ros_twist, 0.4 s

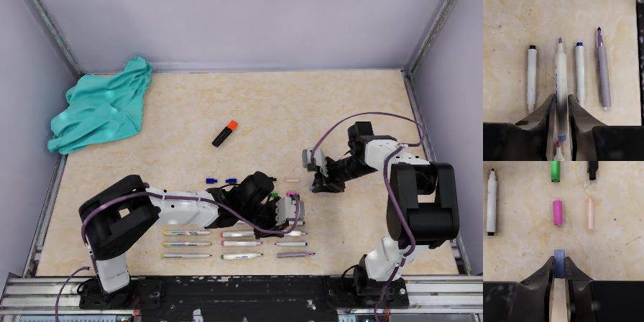R 275 -204 49, 3 73 -68, 100 -3 1, 11. L 155 -106 38, -7 -77 -63, -100 4 7, 12. Camera -156 -26 969, 49 2 -87, 0 -100 -3

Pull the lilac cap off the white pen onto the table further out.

right_twist: {linear: {x: 0.005, y: -0.003, z: -0.051}, angular: {x: -0.01, y: 0.00, z: 0.01}}
right_gripper: {position: 0.000}
left_twist: {linear: {x: -0.002, y: -0.006, z: -0.052}, angular: {x: 0.00, y: -0.02, z: 0.01}}
left_gripper: {position: 0.000}
